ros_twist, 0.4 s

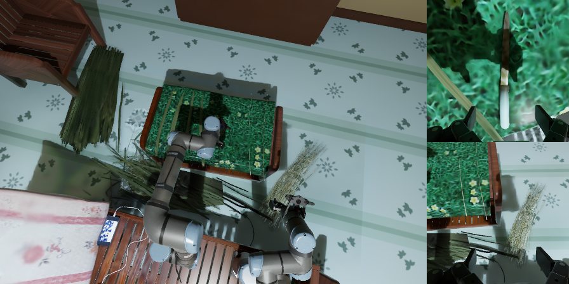R 372 -293 625, 46 1 -89, 1 -100 -1, 88. L 630 114 439, 0 -1 -100, -33 -94 1, 88. Camera 238 12 1696, 30 8 -95, 24 -97 0

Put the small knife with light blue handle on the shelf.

right_twist: {linear: {x: 0.000, y: 0.000, z: 0.000}, angular: {x: 0.00, y: 0.00, z: 0.00}}
right_gripper: {position: 0.088}
left_twist: {linear: {x: -0.001, y: 0.002, z: 0.002}, angular: {x: 0.00, y: 0.00, z: 0.00}}
left_gripper: {position: 0.088}
